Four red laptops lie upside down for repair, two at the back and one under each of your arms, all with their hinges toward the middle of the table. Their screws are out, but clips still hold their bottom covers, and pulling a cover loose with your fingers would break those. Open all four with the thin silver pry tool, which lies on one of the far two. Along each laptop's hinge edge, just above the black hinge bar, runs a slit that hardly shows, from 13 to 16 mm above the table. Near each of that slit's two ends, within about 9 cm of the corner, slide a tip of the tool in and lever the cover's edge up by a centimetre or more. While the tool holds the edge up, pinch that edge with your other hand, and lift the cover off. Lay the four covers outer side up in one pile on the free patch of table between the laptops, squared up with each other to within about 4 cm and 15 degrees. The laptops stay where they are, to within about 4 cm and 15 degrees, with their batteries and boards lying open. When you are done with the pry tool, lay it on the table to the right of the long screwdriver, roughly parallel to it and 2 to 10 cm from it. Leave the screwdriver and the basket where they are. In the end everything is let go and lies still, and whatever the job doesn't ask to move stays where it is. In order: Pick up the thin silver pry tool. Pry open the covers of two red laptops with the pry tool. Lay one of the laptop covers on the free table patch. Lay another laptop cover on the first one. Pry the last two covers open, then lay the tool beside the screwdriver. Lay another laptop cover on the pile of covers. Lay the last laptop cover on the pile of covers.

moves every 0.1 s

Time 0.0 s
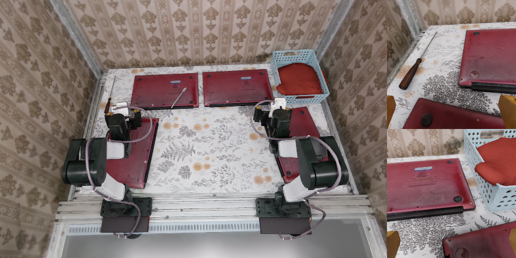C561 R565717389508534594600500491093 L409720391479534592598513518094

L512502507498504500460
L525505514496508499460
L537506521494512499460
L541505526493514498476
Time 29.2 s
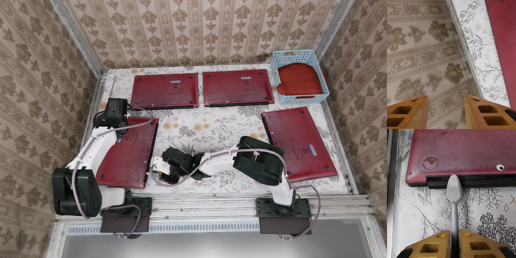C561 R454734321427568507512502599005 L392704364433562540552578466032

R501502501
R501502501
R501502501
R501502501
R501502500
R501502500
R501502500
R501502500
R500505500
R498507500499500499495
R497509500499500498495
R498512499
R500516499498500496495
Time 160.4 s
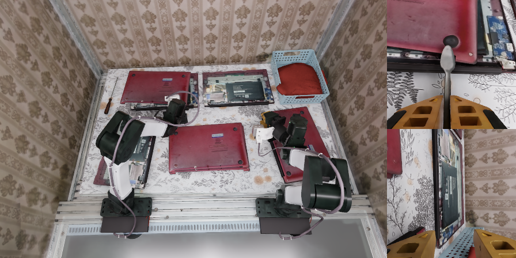C561 R562717376455535582500408540031 L469736399507566575599488502005

hold
L488492501
L477486502500501500496
L465484501499503501496
L454481501499504500496
L452482498499506500496
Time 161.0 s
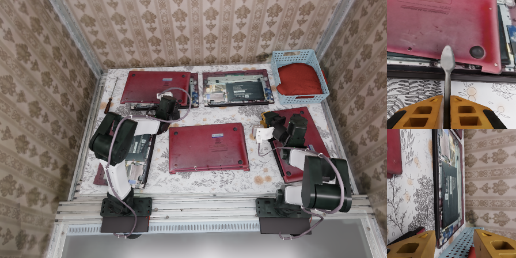C561 R562717376455535582500408540031 L458733402505567574599489504005

L455488495499508500496
L458494493498509501496
L459497493498510500496
L473495494499509500496
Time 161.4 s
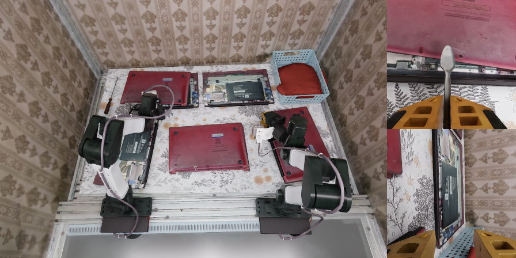C561 R562717376455535582500408540031 L442733402504569572599490504005

L473493494500509500496
L472492494500510499496
L463493493500510499496
L469493493501508499496
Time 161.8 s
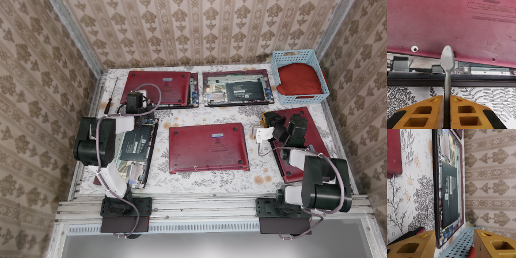C561 R562717376455535582500408540031 L430732403506570571599490502005

L473494492501509500496
L474494492500511499496
L468493493500511499496
L472492495501509499496
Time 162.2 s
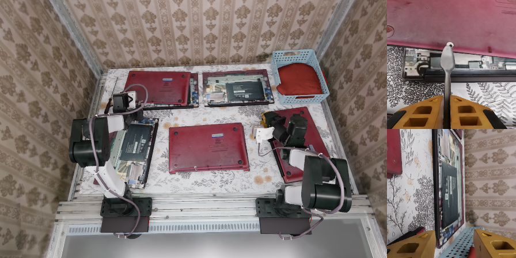C561 R562717376455535582500408540031 L418734401507572569600490500005

L476490498502509499496
L480489501503510499496
L479489503503510499496
L478492501502508499496
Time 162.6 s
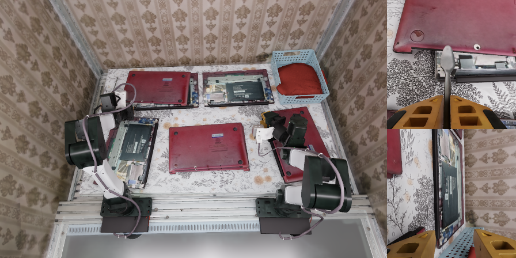C561 R562717376455535582500408540031 L409732402509572569600491497005

L484498500501508499496
L491504498500509498496
L493506497500508498496
L494505498500507498496
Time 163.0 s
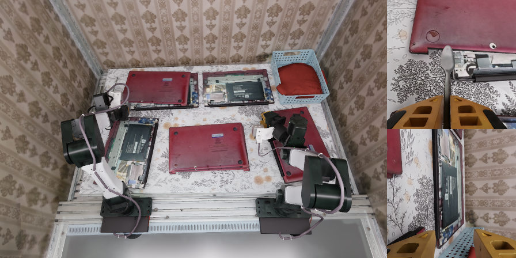C561 R562717376455535582500408540031 L404733402511573568599491494005

L495502499501506498496
L497500500501506498496
L498501499502506498496
L499504499502505498496
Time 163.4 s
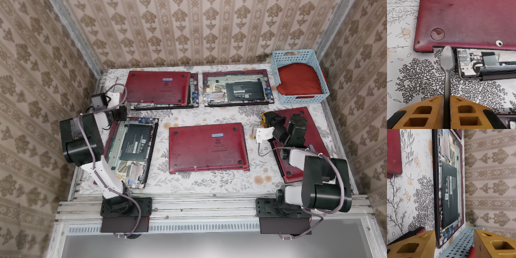C561 R562717376455535582500408540031 L402734402512573567599491493005

L500505499502505498496
L500503500502504498496
L501499500503504498496
L500497501503504498496
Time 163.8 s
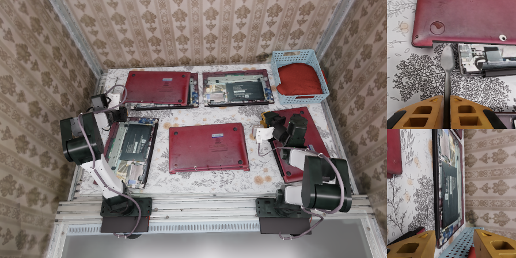C561 R562717376455535582500408540031 L402736401512574566599490492005

L500496501503504498496
L501496501503504498496
L501497501503503499496
L502497502503503499496
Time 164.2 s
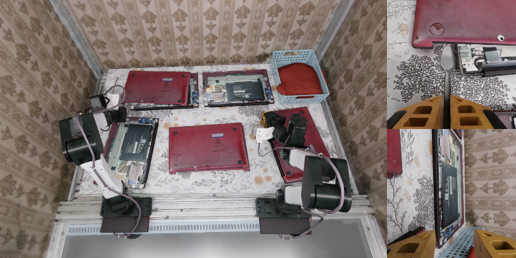C561 R562717376455535582500408540031 L402735401515573567599489490005

L502498501
hold
hold
L500502499
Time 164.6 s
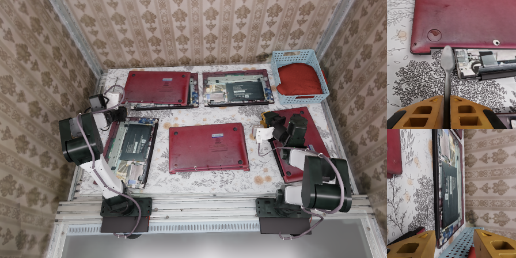C561 R562717376455535582500408540031 L402734402516571569599489488005

L500503498
L500503497
L500503497
L499506497498498500496
L499508497497497500496
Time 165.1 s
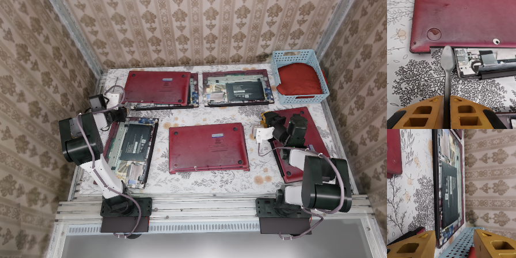C561 R562717376455535582500408540031 L402735402516571568599489488005

L498511496496496499496
L497514496496495499496
L497515497496494499496
L496515498496494499496
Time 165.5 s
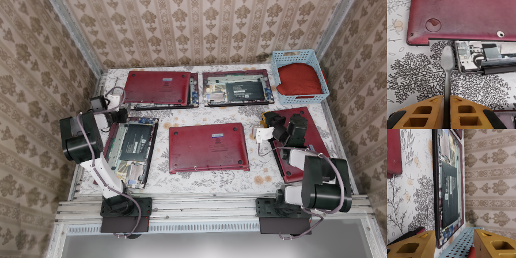C561 R562717376455535582500408540031 L402738401516573567599488489005

L496511502497494500496
L497508505498495500496
L497504508498496500496
L498501511499496501496
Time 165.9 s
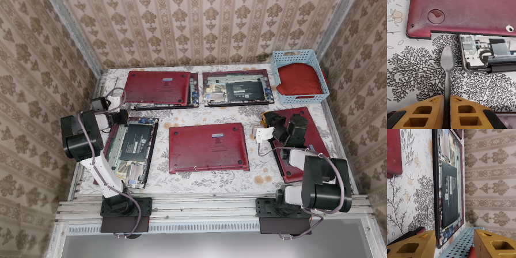C561 R562717376455535582500408540031 L402740401515574566599487491005

L499500513499496501496
L499500514499496501496
L499500516499497501496
L501499517
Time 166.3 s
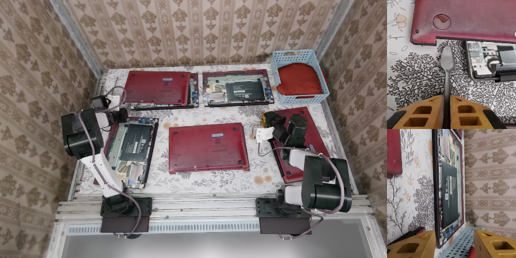C561 R562717376455535582500408540031 L401741403514574566599487493005

L502498517
L503499515
L502498512499497500496
L502498512498497500496
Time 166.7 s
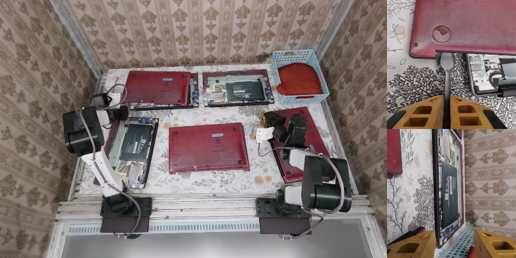C561 R562717376455535582500408540031 L401741407514573567599488493005

L502498512498497500496
L502498512498498500496
L503500510498498500496
L503501509497498500496
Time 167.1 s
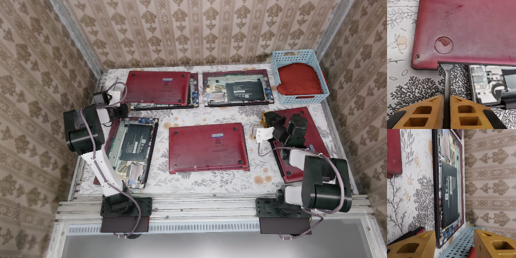C561 R562717376455535582500408540031 L400741410514573567599488493005

L503501507497498500496
L503500505497497500496
L503499503497497500496
L503499503497497500496
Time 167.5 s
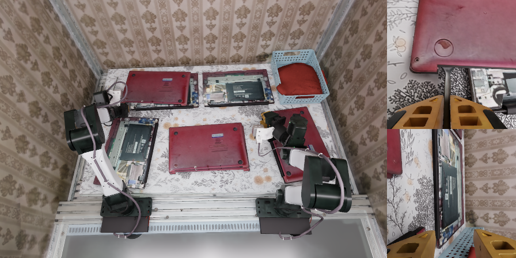C561 R562717376455535582500408540031 L401741411514573567599488493005

L503499503497498500496
L503499503497498500496
L502499503
hold
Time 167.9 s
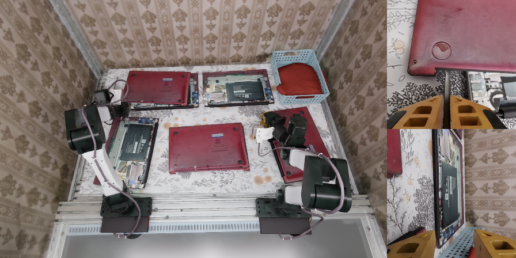C561 R562717376455535582500408540031 L401741411513574566599488494005

hold
hold
hold
hold
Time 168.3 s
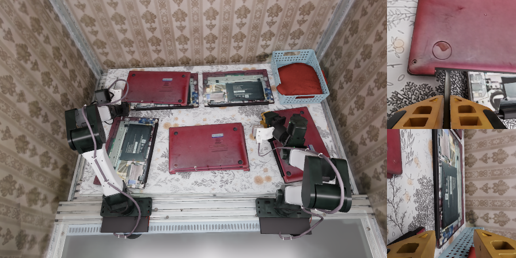C561 R562717376455535582500408540031 L401741411513575565599488495005

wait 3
L500497500
L500495500501500500496
L500491500502500500496
L500488500
L501484500503500500496
L501481500504500500496
L504479499505500500496
L507478497505500500496
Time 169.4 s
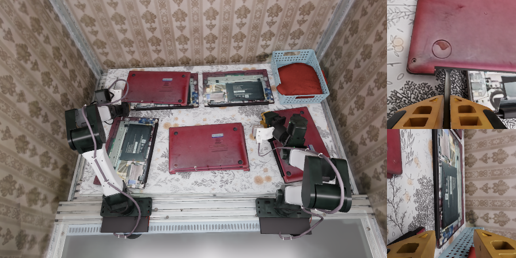C561 R562717376455535582500408540031 L402741411513575565599487495005

L512478495505499500496
L515480492505499500496
L517483491505498500496
L516483493506498501496
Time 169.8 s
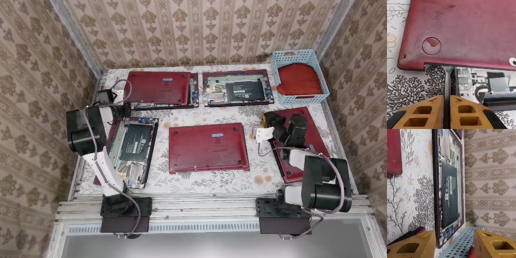C561 R562717376455535582500408540031 L405740409510575566599488498005

L520484492506499500496
L524484492506500499496
L526486491505501498496
L523487491505500498496
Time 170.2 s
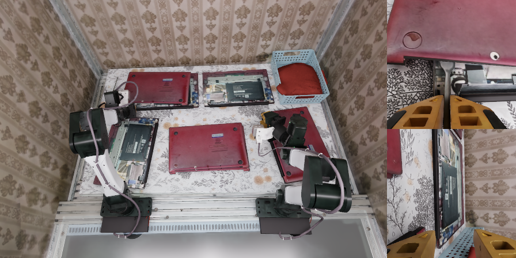C561 R562717376455535582500408540031 L411740407509575566599488499005

L517486492506498499496
L514484493506498499496
L513483494506499499496
L515484495505501499496
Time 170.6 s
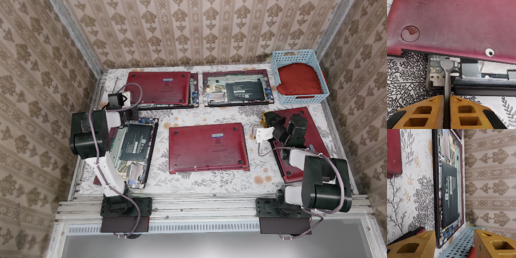C561 R562717376455535582500408540031 L412740405505574567599490504005

L517484494505502498496
L519484494505502498496
L519484494505503497496
L521485494505504497496
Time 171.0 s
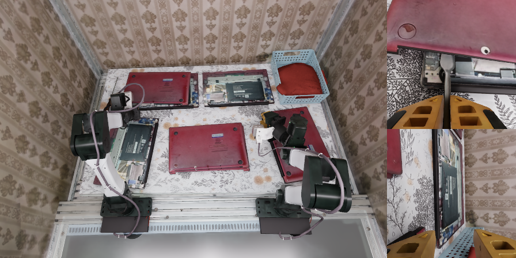C561 R562717376455535582500408540031 L415739405504574567599490505005

L519487493505503498496
L512487494505502498496
L508487495505501498496
L505487497505501498496
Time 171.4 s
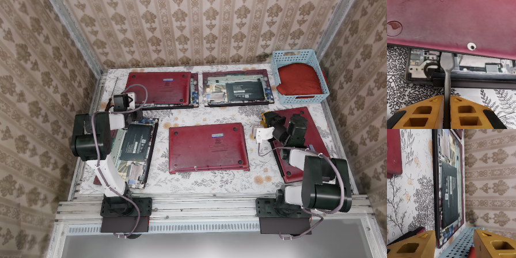C561 R562717376455535582500408540031 L418739404505574567599489504005

L504487497505501499496
L504487497505501499496
L504487497505501499496
L503488500504501499496
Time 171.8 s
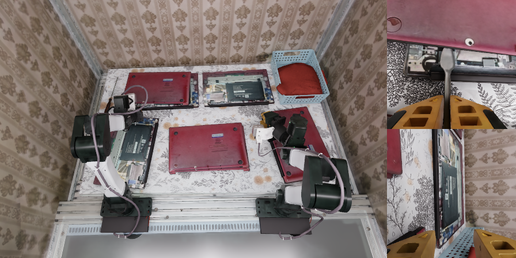C561 R562717376455535582500408540031 L418738402505573568599489504005

L502489503504501499496
L501492504504501499496
L501494503
L500496503
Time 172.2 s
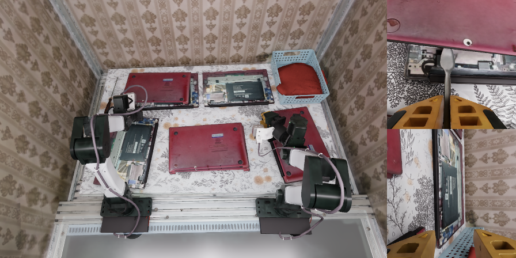C561 R562717376455535582500408540031 L419737402506572569599488503005

L500497503
L499498502
L499498502
L499499501
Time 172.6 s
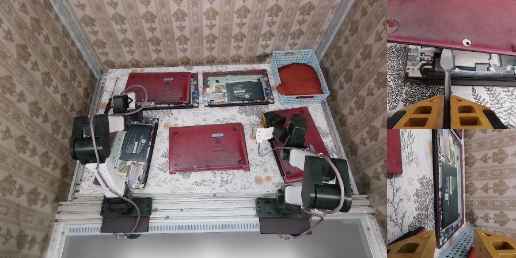C561 R562717376455535582500408540031 L419736403507571570599488503005

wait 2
L499502501
L500504502
L500508503
L500512504501500500496
L500514504
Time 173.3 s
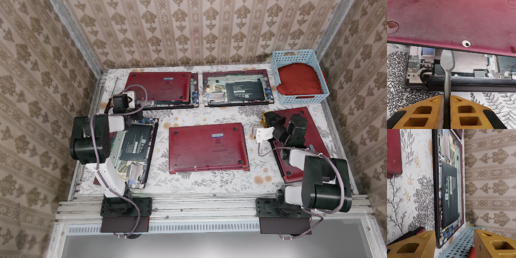C561 R562717376455535582500408540031 L419735405507568573599488502005

L500518502500499500496
L500520499500499500496
L500520498501499500496
L500517498502499500496
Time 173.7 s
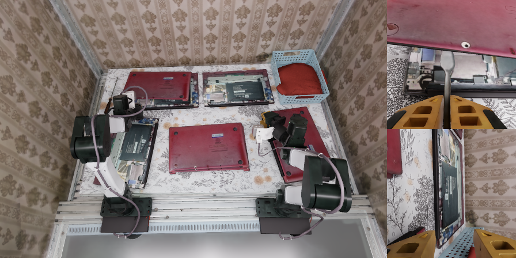C561 R562717376455535582500408540031 L419735406507564576599488501005

L500516499502499500496
L502516503
L504518506
L505518507
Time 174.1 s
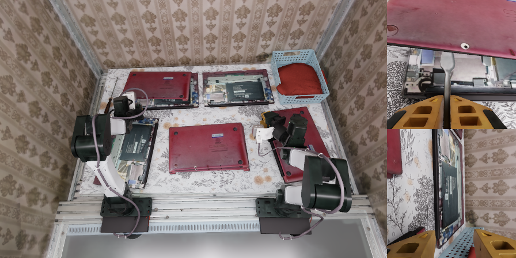C561 R562717376455535582500408540031 L420736406507562578599487501005

L506516509498499501496
L505511513
L504509515
L502508515
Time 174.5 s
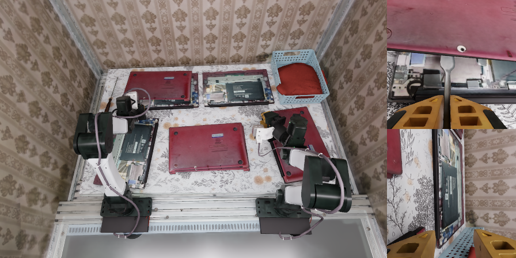C561 R562717376455535582500408540031 L422737408509562578599487500005

L500508512
L500509509
L499509507
L499511506498498501496
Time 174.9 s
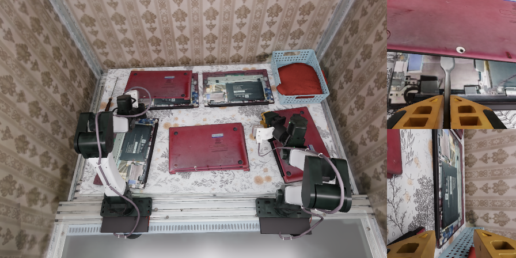C561 R562717376455535582500408540031 L422736409509561579599487499005

L499511506498498501496
L499511506498498501496
L498511506498498501496
L498509504
L499505502
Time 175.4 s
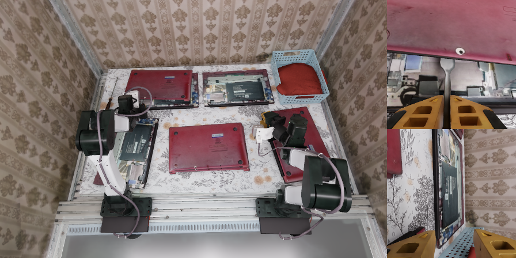C561 R562717376455535582500408540031 L422739410508562578599487500005

L499501502
L499500501
hold
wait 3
R486501503500500500509 L498499500499502500496
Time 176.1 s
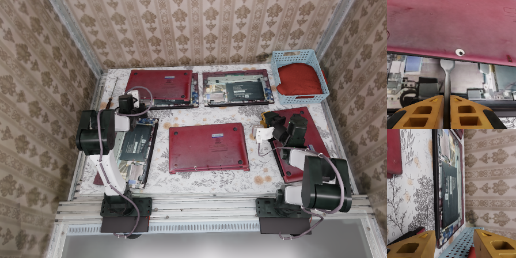C561 R562717376455536582500408540033 L422739411507562578599487501005

R473501507500501500509 L497496501499504500496
R462502510501502500505 L497494501498506500496
R463500515503505500500 L498493500497508501496
R467496519504507500500 L498494498496509500496
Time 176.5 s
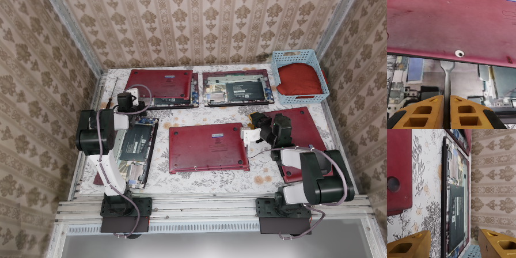C561 R548721376451539578497410543039 L422737413508562578599488499005

R469491522506509501500 L498494496496510500496
R468485525508510501500 L499493496496511500496
R467483527509510502500 L499491496496512500496
R480483522508509502500 L500492495497510500496
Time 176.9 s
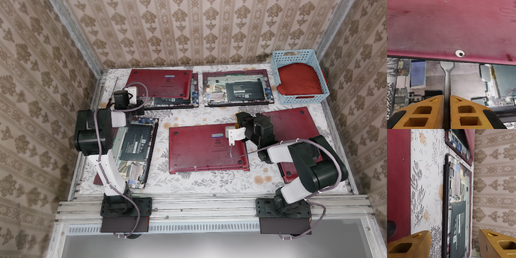C561 R534722379453540579495410543039 L420736413513564576599488493005

R481483522508509503500 L500491495498510499496
R475484522508509503500 L501491494497510499496
R463487523508507502500 L500488496497511499496
R473486518507506503500 L501488496498510499496
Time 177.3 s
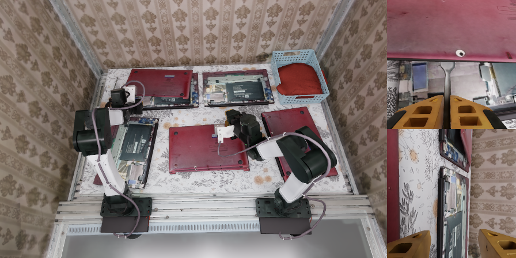C561 R524723383455538581495409541039 L419735414517565574599488488005

R477485519507507503500 L501489495498510499496
R474486520507508503500 L501489494497511498496
R462488522507507503500 L501488495497512498496
R471488516506506503500 L502489495498510498496
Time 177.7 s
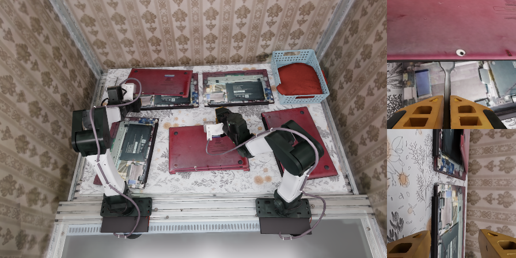C561 R514722386456537582495408538039 L418732415521565573598487483005

R474488516506507504500 L502492493498509498496
R473489517506507504500 L503494492497509498496
R462492519505507503500 L502493493497509498496
R471492514505505503500 L502493493497508498496
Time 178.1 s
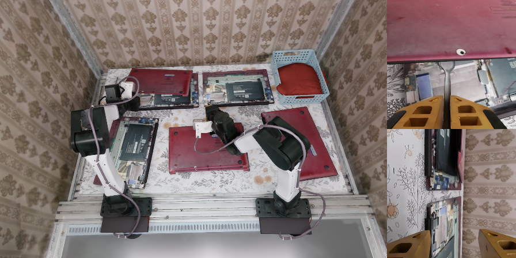C561 R503722390457533584497407535039 L417731415524566572597487479005

R473492514504506503500 L503495492497507498496
R473497515503507502500 L504498491497506498496
R463499518503507501500 L503498491497506498496
R472501511502505501500 L503498491498505498496
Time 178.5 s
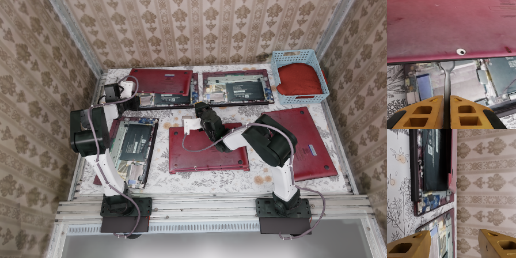C561 R492720394458529586499405531039 L417731415525566571597487478005

R474503510501505500500 L503497492498505498496
R474505512500506499500 L503497493498504498496
R464505515501506499500 L502496495499503499496
R472505509500505500500 L502495497
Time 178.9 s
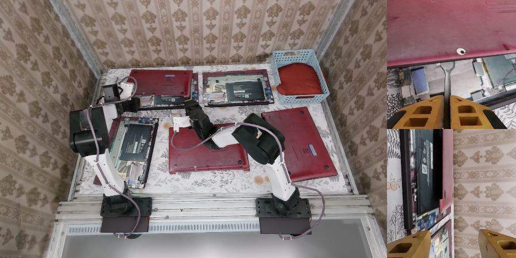C561 R481720397459527587500404530039 L418732413529568568596485475005

R474507508500505499500 L501493500
R473508511500506499500 L500492501
R464508514500506499500 L500492502
R473508508500505499500 L500494502
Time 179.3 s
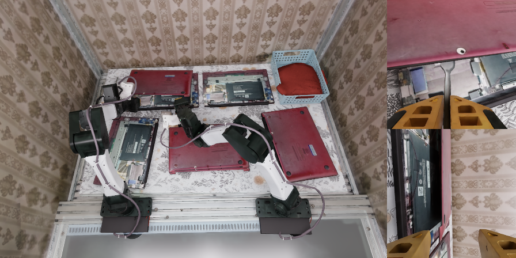C561 R470720400461526588501404528039 L418731413529567568595485474005

R475510510499505498500 L500497502
R475513516499505498500 L499499501
R474513520500505499500
R479516520499505498500
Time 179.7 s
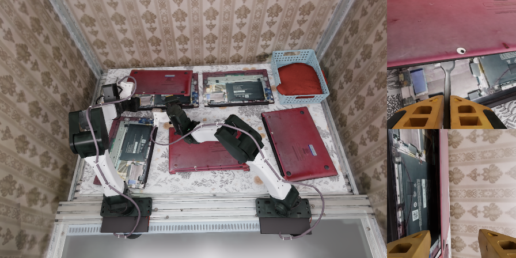C561 R461721405462524589501404527039 L418730413530567568595485474005

R486518519499504498500
R490517520499504498500
R493516518499503498500
R497513513499503498500
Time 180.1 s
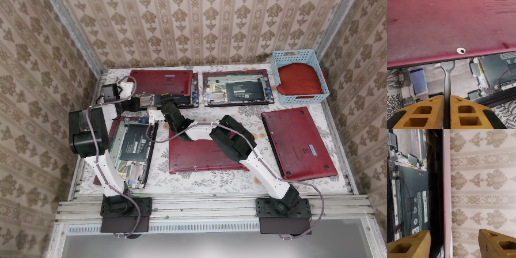C561 R456724409462525589501404527039 L418730413530567568595485474005

R499512512499503498500
R500511513499503498500
R501511515499503498500
R502513515499503498500
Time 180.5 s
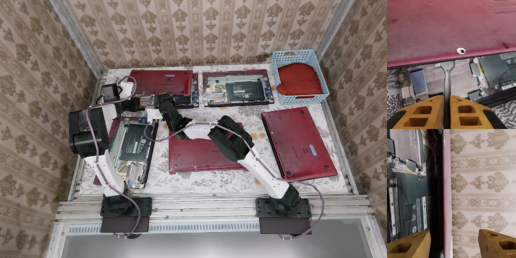C561 R454724411462525589501404527039 L418730413530567568595485474005

R504513515499503498500
R504514516499503498500
R504513514
R504511512
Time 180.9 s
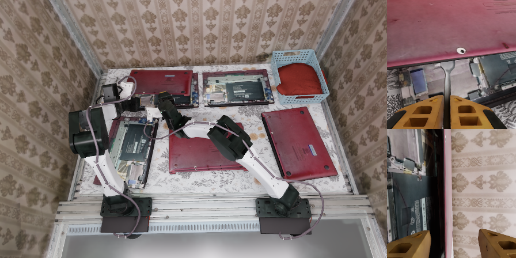C561 R453726413463525590501404527039 L418730413530567568595485474005

R504510509
R504509508
R504509507
R504509507
